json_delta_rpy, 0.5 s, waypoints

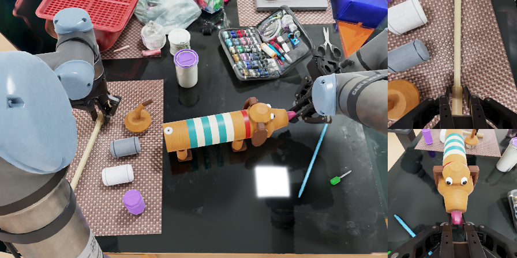R 461 -235 76, -10 57 -82, 98 19 0, 20. L 492 273 17, -17 4 -99, 22 98 0, 34. Camera 1 -7 854, 48 3 -88, 1 -100 -2

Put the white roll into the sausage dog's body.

{"right": {"position": {"x": 0.0, "y": 0.0, "z": -0.1}, "rotation": {"roll": 0.1, "pitch": 0.0, "yaw": 0.0}, "grip": 0.00}, "left": {"position": {"x": -24.2, "y": 2.4, "z": 33.5}, "rotation": {"roll": 0.3, "pitch": 1.4, "yaw": 5.0}}}
